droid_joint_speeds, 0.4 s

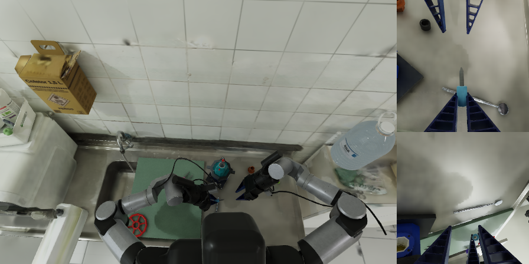R joints -75 -81 74 -108 -127 61 42, 292 -134 87, -21 50 -84, -95 8 29, 40. L joints -51 56 -48 -124 85 57 101, 271 -26 76, -5 -71 -70, -98 -10 18, 13. Camera 58 50 1170, 48 0 -88, -2 -100 -1

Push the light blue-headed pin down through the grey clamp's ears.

[-0.03, -0.12, 0.05, -0.09, 0.18, -0.10, 0.21, 0.61, 0.00, 0.11, 0.11, 0.09, 0.28, 0.08, 0.04, 1.00]
